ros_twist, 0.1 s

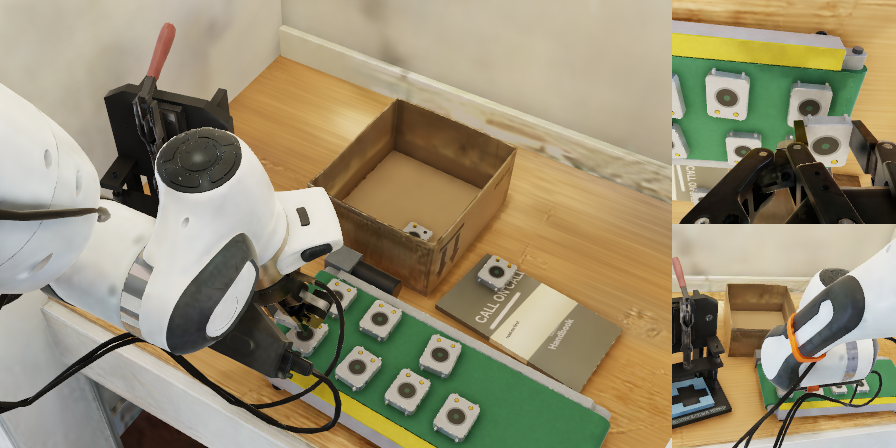R 576 9 121, 30 2 -95, -14 99 -2, 37. Camera 149 -369 899, 54 40 -74, 59 -81 0

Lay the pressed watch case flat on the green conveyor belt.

twist: {linear: {x: 0.087, y: -0.262, z: -0.011}, angular: {x: -0.03, y: 0.00, z: -0.12}}
gripper: {position: 0.020}
